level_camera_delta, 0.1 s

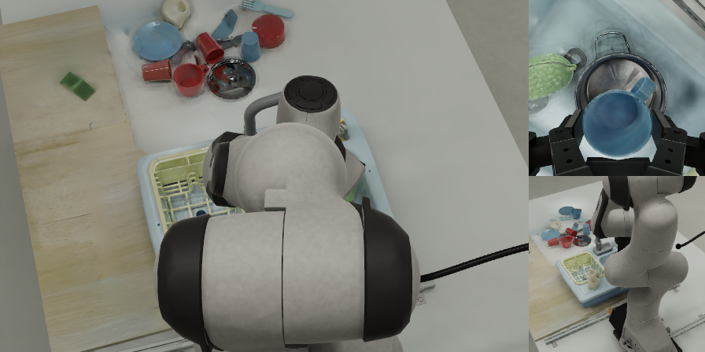R 61 1178 569, 0 100 -1, -59 0 -80, 56. Camera 1294, 0 88 47, 100 0 0

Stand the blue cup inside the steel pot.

R501517499501500499460
